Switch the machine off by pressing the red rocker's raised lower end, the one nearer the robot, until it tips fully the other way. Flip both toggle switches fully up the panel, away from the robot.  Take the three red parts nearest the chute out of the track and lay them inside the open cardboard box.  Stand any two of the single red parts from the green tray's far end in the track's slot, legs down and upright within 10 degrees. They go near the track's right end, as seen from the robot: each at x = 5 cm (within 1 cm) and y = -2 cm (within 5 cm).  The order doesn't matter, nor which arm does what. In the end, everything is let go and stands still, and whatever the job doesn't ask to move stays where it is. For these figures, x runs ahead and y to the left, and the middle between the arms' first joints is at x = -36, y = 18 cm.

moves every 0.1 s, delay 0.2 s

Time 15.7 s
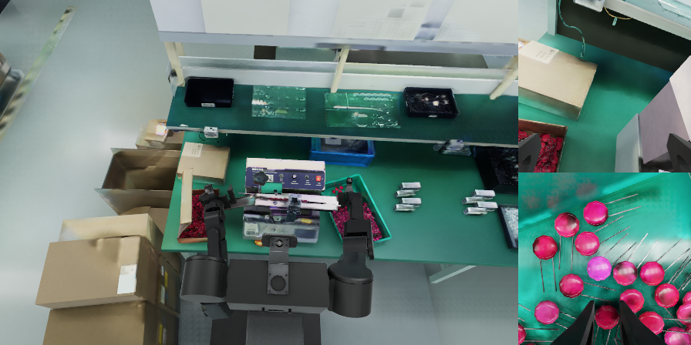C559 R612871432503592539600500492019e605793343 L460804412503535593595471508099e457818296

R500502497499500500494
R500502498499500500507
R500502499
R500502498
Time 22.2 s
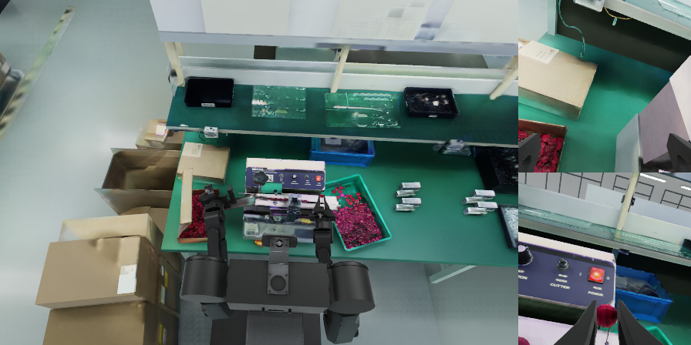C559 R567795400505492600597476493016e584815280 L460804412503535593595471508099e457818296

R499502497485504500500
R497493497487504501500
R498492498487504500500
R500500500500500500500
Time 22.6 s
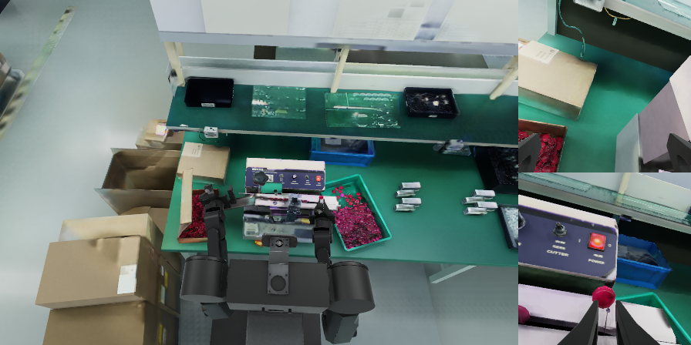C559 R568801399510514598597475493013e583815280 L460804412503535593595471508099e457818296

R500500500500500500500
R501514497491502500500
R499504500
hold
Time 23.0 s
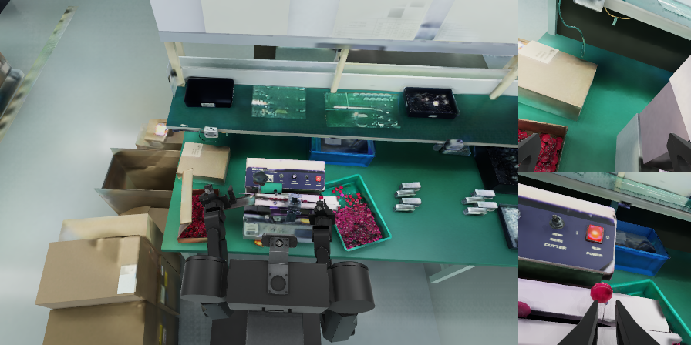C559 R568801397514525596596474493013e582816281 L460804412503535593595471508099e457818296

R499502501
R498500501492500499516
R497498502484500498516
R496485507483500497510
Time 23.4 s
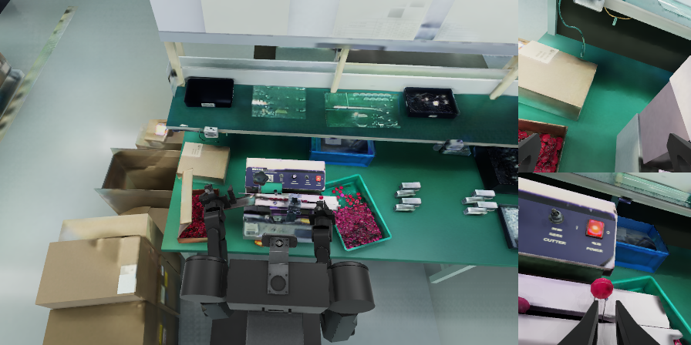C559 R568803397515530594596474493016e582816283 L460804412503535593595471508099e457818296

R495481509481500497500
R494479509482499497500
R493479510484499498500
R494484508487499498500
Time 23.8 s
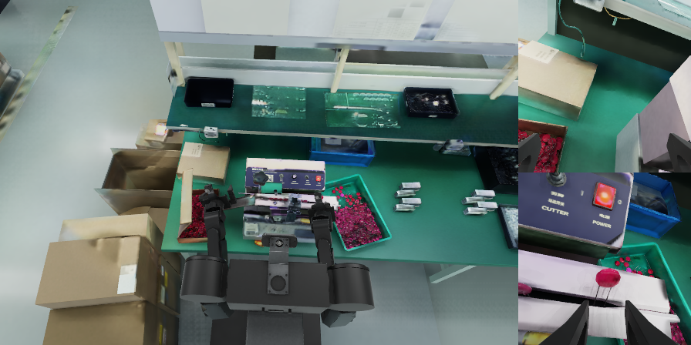C559 R568803396518559579595469502028e582817294 L460804412503535593595471508099e457818296

R494487508491499499500
R494494506494499500500e438505511
R497496505497503504500e429504505
R501498504498503503500
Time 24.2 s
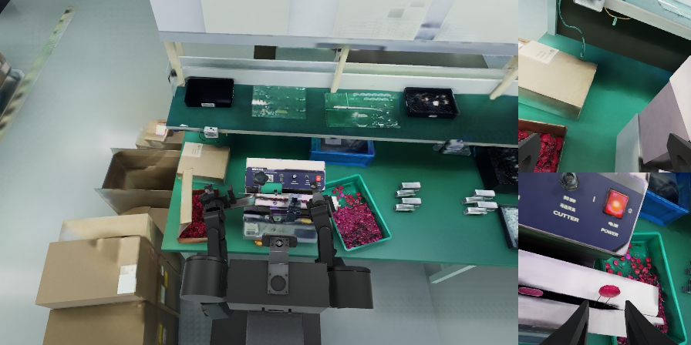C559 R566798398519572567593465511028e577816308 L460804412503535593595471508099e457818296

R503497504500503502500
R504498504
R503499503
R503499503
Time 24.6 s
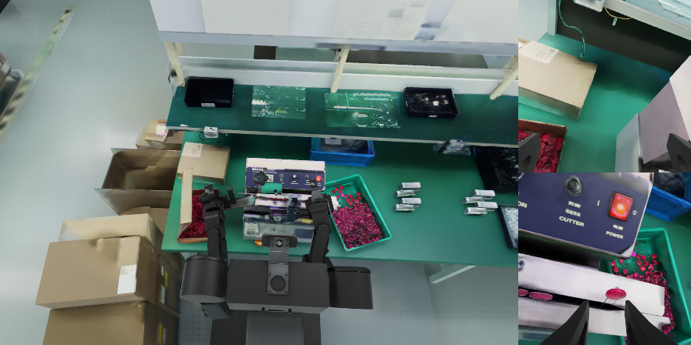C559 R564798398518574565594468510028e560817309 L460804412503535593595471508099e457818296

R502499503
R501499502
hold
hold
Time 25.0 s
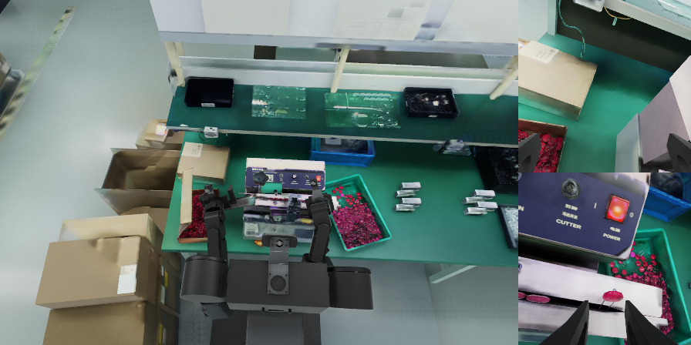C559 R565797399518574565594468510028e560817310 L460804412503535593595471508099e457818296

hold
R504504504
R507508508
R507511508
R504511507e515500500
R500507504e514500500
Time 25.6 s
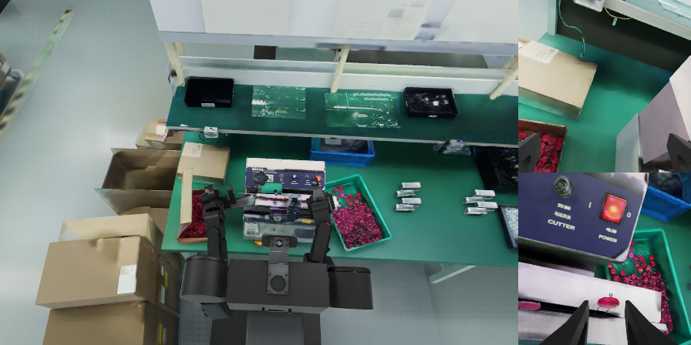C559 R567799400519574565594468509028e562817310 L460804412503535593595471508099e457818296

R498505502
R493502501
R492501500
R492501500500498501495
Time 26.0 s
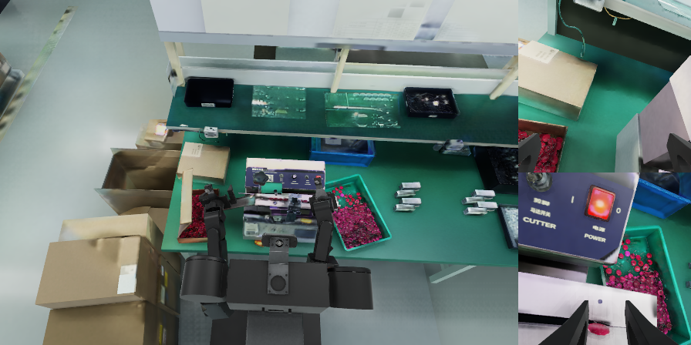C559 R570802402521574564594467507028e566817310 L460804412503535593595471508099e457818296

R492501500500498501495
R492501500500498501494
R495501499500498501494
R497501499500499500494
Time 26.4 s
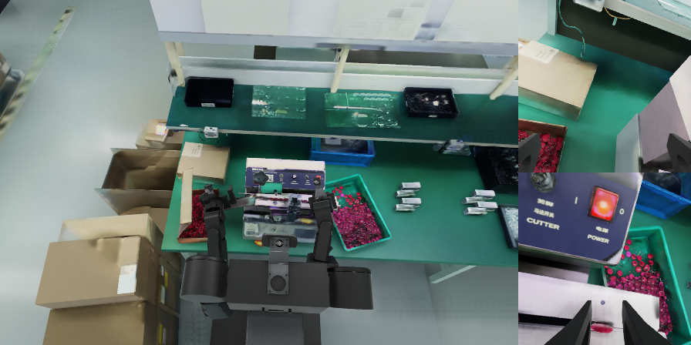C559 R569802402520574564594468508023e566817310 L460804412503535593595471508099e457818296

R499501499500500500494
R500500499500500500494
hold
hold
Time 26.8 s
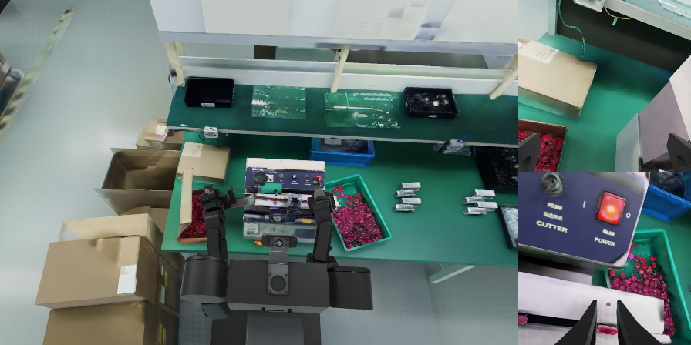C559 R568802402518574565594468509014e566817310 L460804412503535593595471508099e457818296

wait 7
R501491500
R503482500
R518481505500500502515
R536484509501502503515
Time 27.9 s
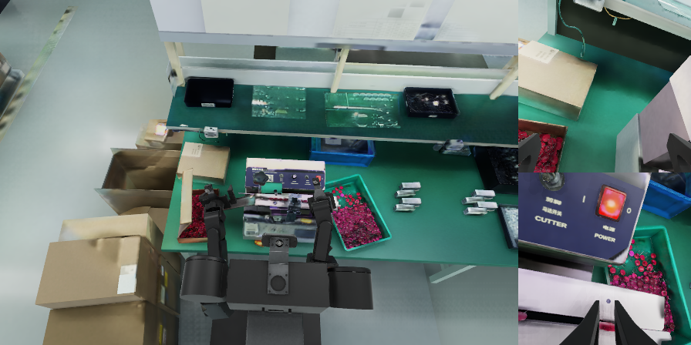C559 R568802402518575563594468510011e564817311 L460804412503535593595471508099e457818296

R524493506501507508508e461492519
R510498502500503503500
R503501500
Re501500500
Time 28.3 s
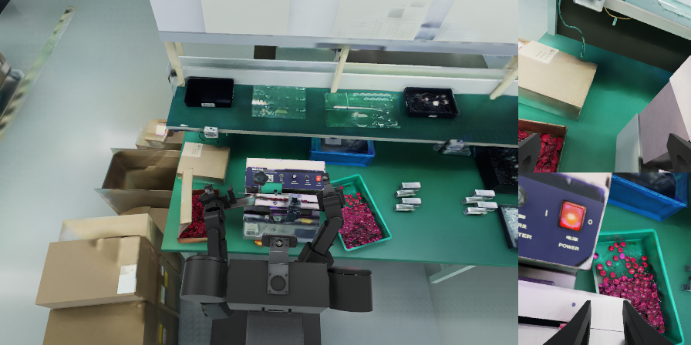C559 R576796403517575564595470510025e553815319 L460804412503535593595471508099e457818296

R499499502e503500501
R499499502
R499499502
hold
hold
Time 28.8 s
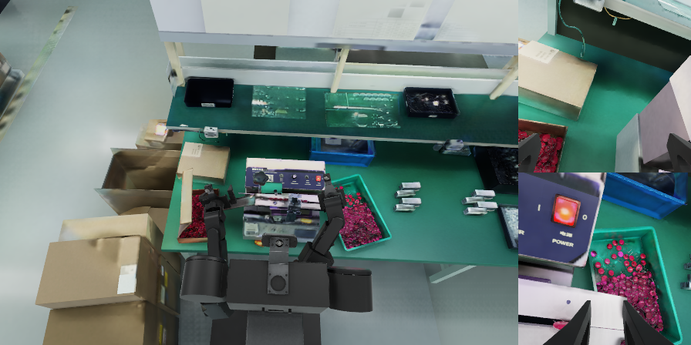C559 R577797403518575563595470509025e553815319 L460804412503535593595471508099e457818296

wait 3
R503500502505501506500
R506499504510501512500
R510501503512501517500e520507483
R513503503513502519500e528508477
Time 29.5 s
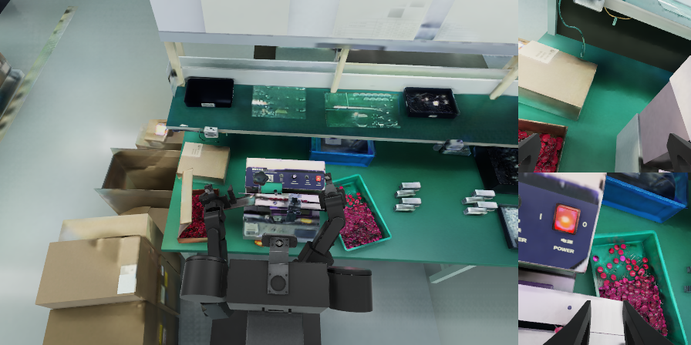C559 R577796404516574565596473508025e552814319 L460804412503535593595471508099e457818296

R534511500505502511500
R544513502499501509500
R556510505495503503500e558498502
R557505508493503499500e566494507
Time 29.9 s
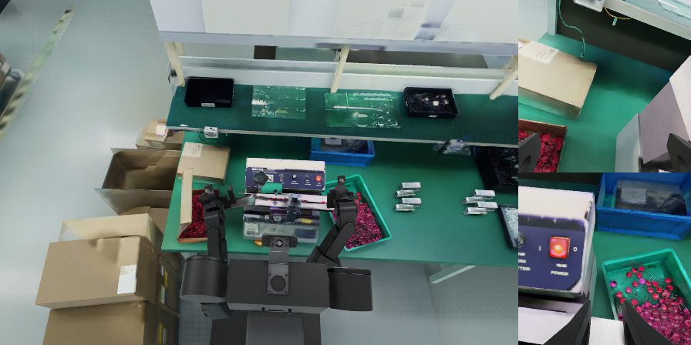C559 R582795407497562578600499505025e562816314 L460804412503535593595471508099e457818296

R547504507493501497500
R533503508494500499500
R520502505496500501500e531492502
R518502502e532493495
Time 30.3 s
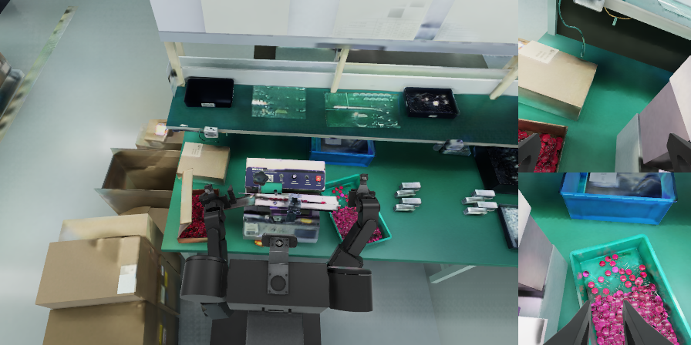C559 R603798409499569573600500501025e582814315 L460804412503535593595471508099e457818296

R511501499498499497500
R499505498
R495505499
R496504498
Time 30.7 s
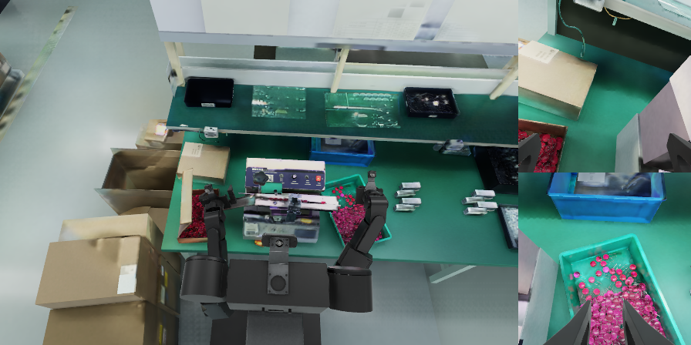C559 R610797410501570571600500499025e590812316 L460804412503535593595471508099e457818296

R496504498
R496504498
R498504498
R499503498
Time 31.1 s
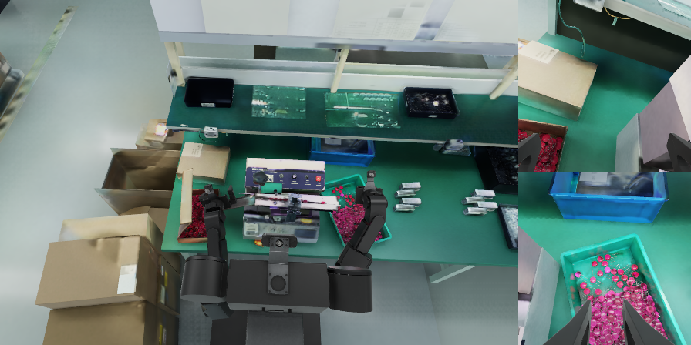C559 R609797410500570571600500500025e590812316 L460804412503535593595471508099e457818296

hold
hold
hold
hold
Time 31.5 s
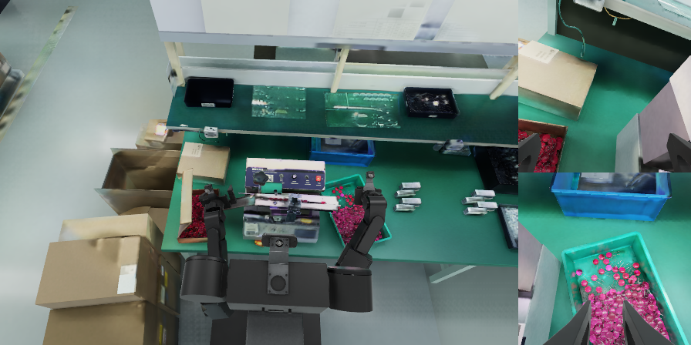C559 R608798410499571571600501500025e590812316 L460804412503535593595471508099e457818296

hold
R503514506497500500500
R507529511493501499500
R511545516488502499500
R513547520487501500500e521490509
R515548521487502500500e524488513
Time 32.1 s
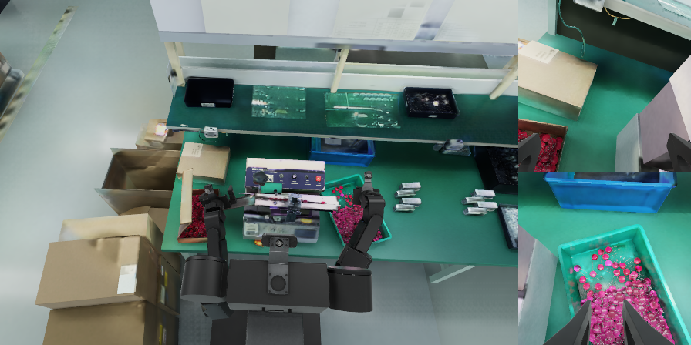C559 R609803411500574568600501500025e590812316 L460804412503535593595471508099e457818296

R518545522487502498500
R514546523488502500500
R510548523488501500500
R510549518489502499500
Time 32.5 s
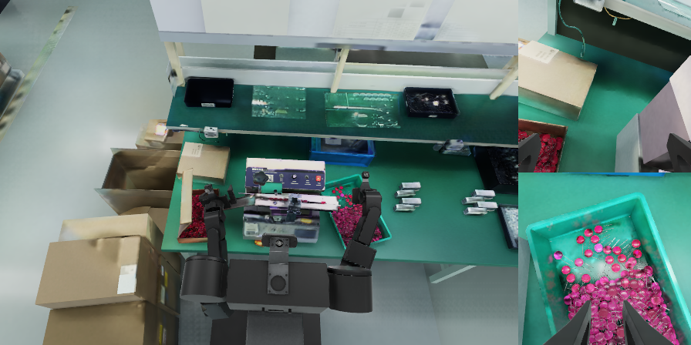C559 R614824417501585553600500497025e597809318 L460804412503535593595471508099e457818296

R506548516491502500500
R501542511493501501500
R501535509495500500500
R503521507497500499500
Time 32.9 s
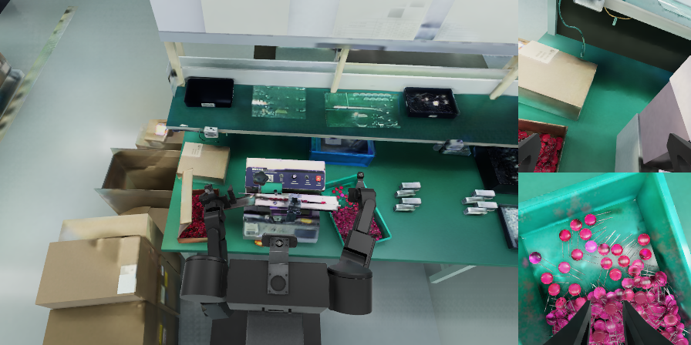C559 R616846425501591541600501496025e599805328 L460804412503535593595471508099e457818296

R503511506
R505500507
R505495506
R506492507
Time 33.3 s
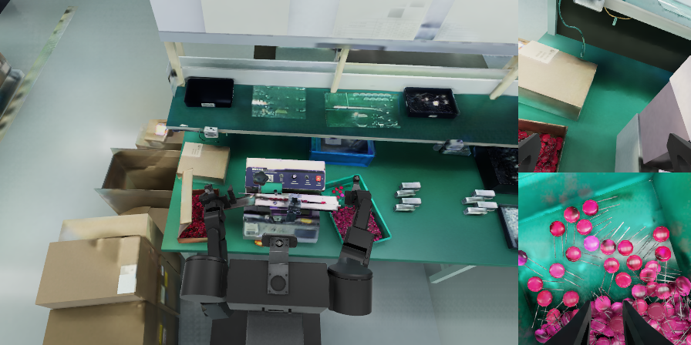C559 R615856426500593537600501496025e599803331 L460804412503535593595471508099e457818296

R506492507
R506492506
R505492506
R503493505
R502496503
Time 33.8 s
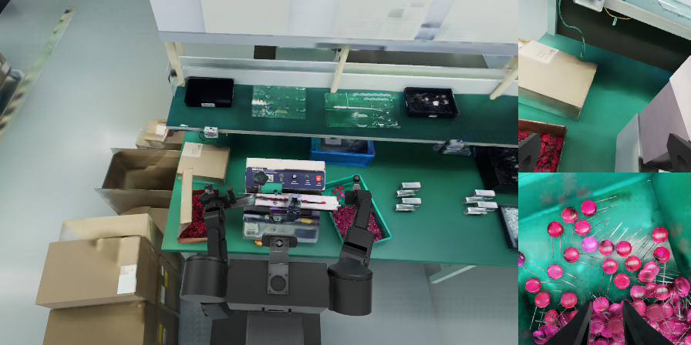C559 R616856426501593537600501496025e600803332 L460804412503535593595471508099e457818296

R501498502
hold
hold
hold
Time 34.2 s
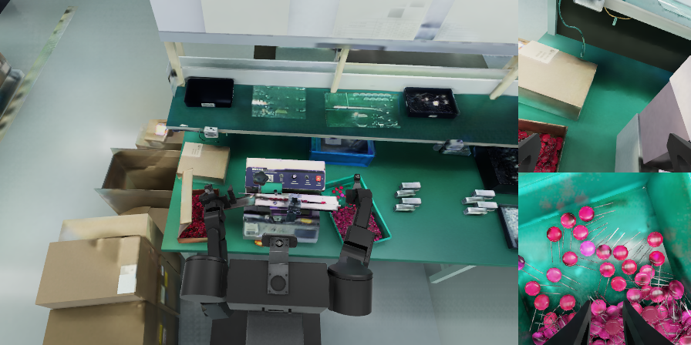C559 R616855427501593538600500496025e600802333 L460804412503535593595471508099e457818296

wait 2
R500512509
R501524518
R499532513497501502500
R498536504495501502500
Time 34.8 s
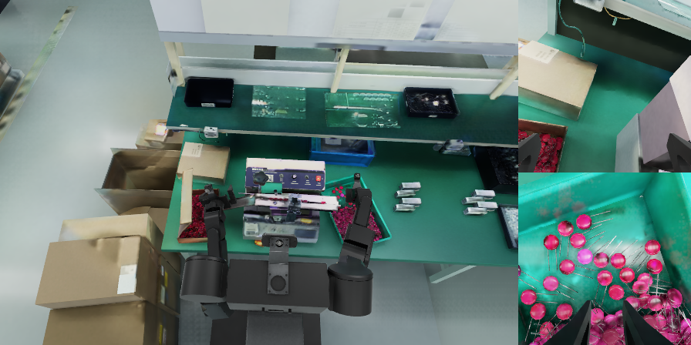C559 R617855429502592540600499496025e600801334 L460804412503535593595471508099e457818296

R498533494495500501500
R498525491495500501500
R500514493
R500505497
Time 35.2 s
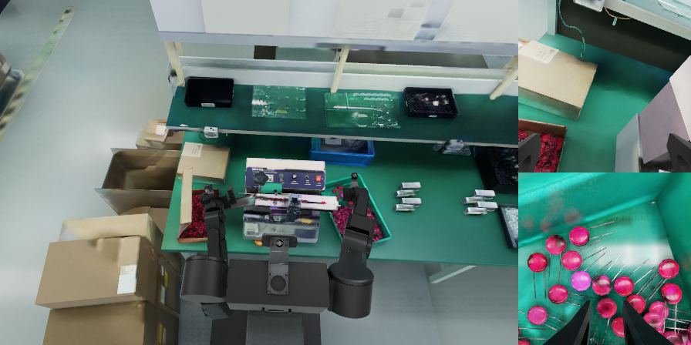C559 R617866435502592539600500495025e602793345 L460804412503535593595471508099e457818296

hold
hold
hold
hold
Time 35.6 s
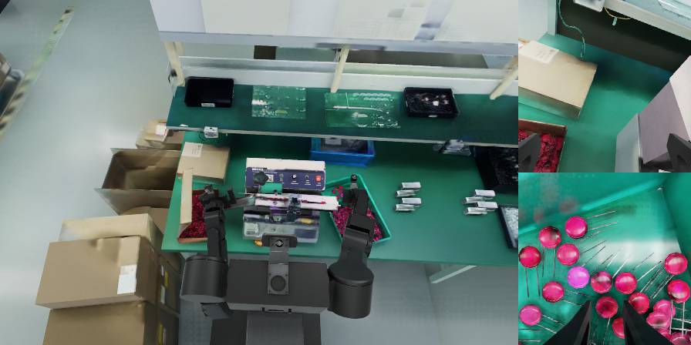C559 R617868434502593537600500495025e602792346 L460804412503535593595471508099e457818296

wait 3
R500504500
R500507500
R500509499
R500509498
R499508496
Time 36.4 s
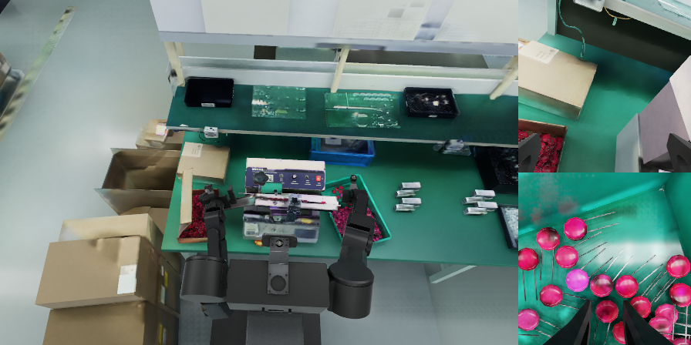C559 R617870434502592538600500495025e602791347 L460804412503535593595471508099e457818296

R498508495
R499506496
R498503497
R498503497499500501495
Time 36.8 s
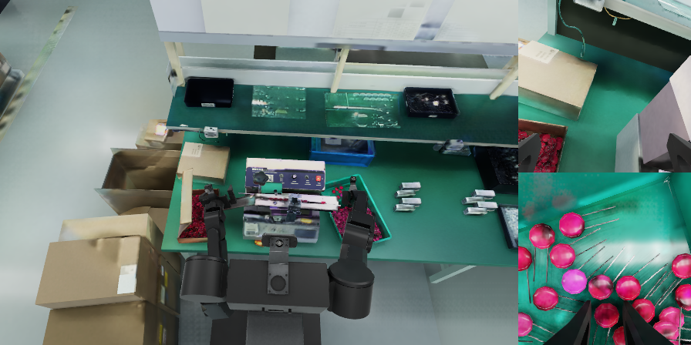C559 R617872434502593538600500495025e603789349 L460804412503536593595471508099e457818296

R498503498500500501495
R499503498500500500494
R498503497500500500494
R498503497500500501494
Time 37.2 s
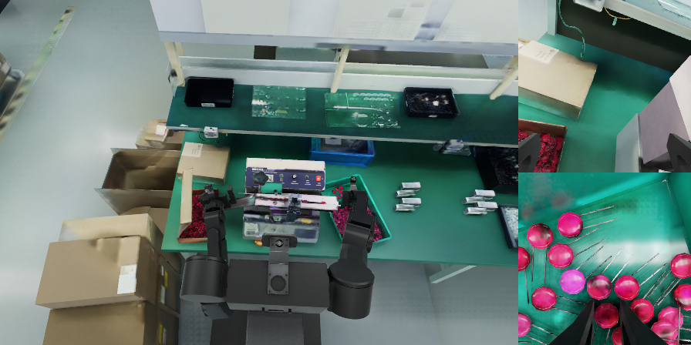C559 R617872434502593538600500495020e603789349 L460804412503535593595471508099e457818296

R498501500500500501494
R498501499500500500495
R498501499500500500495
R499500500500500500507
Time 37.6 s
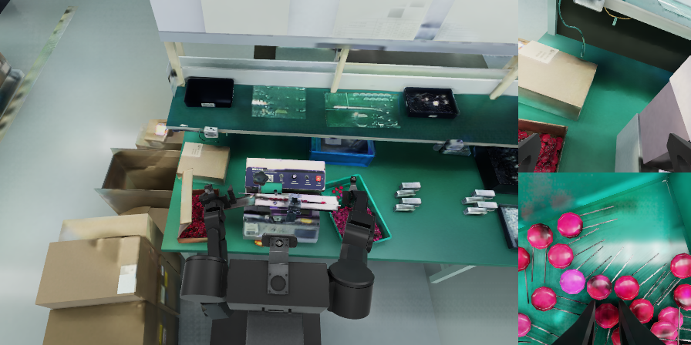C559 R617872434502593538600500495018e603789349 L460804412503535593595471508099e457818296

hold
hold
hold
R500500500500500500514
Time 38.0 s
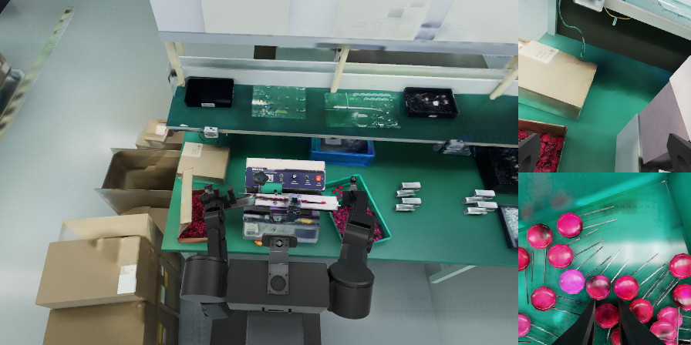C559 R617872434502592538600500495018e603789349 L460804412503535593595471508099e457818296

R500500500500500500507
hold
hold
hold
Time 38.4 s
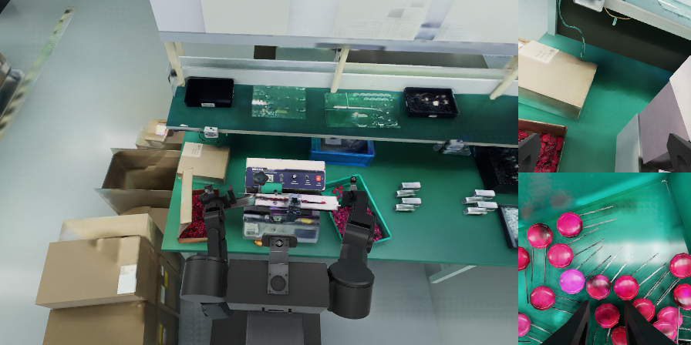C559 R617872434502593538600500495027e603789349 L460804412503535593595471508099e457818296

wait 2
R501496500
R501492500
R501495502
R500499503
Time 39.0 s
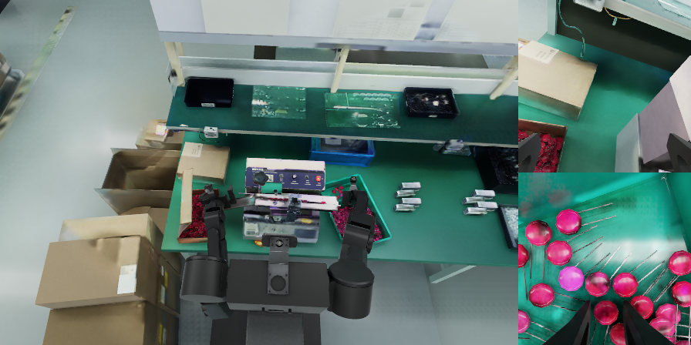C559 R617872433503593536600499495025e603790349 L460804412503535593595471508099e457818296

R499503500
R499505498
R499504498
hold
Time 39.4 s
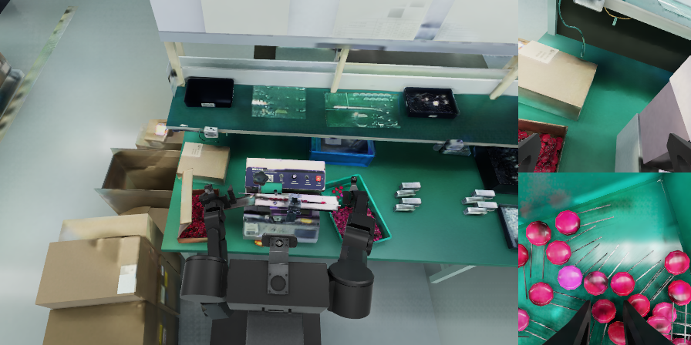C559 R618871433503593538600499495025e603791347 L460804412503535593595471508099e457818296

hold
hold
hold
R499502499
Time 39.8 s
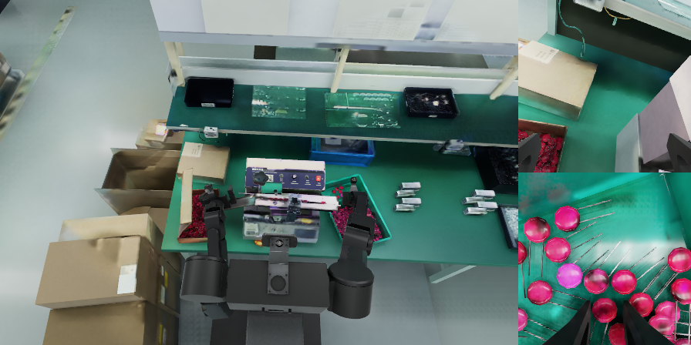C559 R618872433503593538600499495025e603791347 L460804412503535593595471508099e457818296

R499502499
R500502498
R500502498
hold
hold
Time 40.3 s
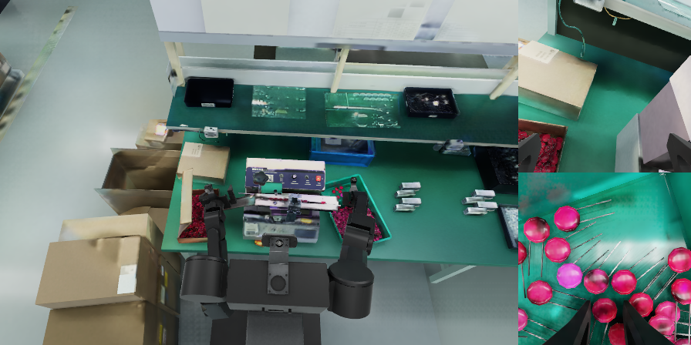C559 R618872433502593537600500495025e603791347 L460804412503535593595471508099e457818296

R499500501
R498500502
R498501501
R498502500
R498502500500500500495
R498502500500500500495
R497502499500499500494
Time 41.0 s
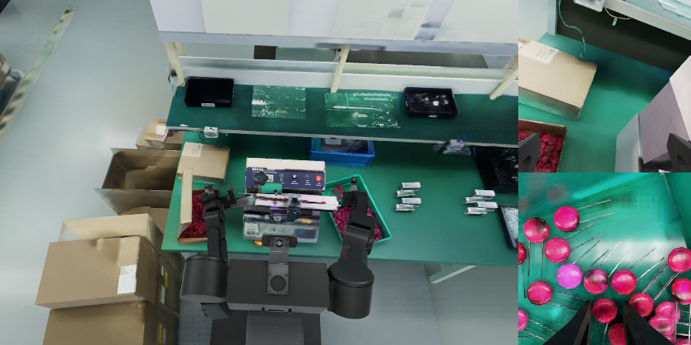C559 R618872433502593537600500494024e603790348 L460804412503535593595471508099e457818296

R497502499500499500494
R497500501500499500494
R498499502500500500494
R497501500500500500495
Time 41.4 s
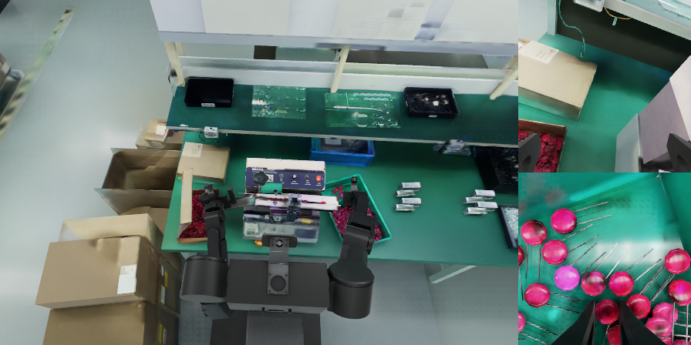C559 R618872433503593538600499494018e603790348 L460804412503535593595471508099e457818296

R497502499500499501507
R497500501
R498500501
R498502499
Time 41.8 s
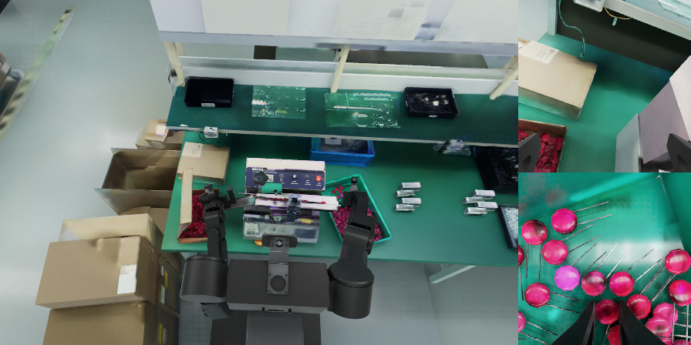C559 R618872433503593538600499494018e603790348 L460804412503535593595471508099e457818296

R498502499
R498502499
R498502499
R498502499
R498502499
R498502498
R498502499
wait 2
R498502499
R500498503
R501494507
R502489509
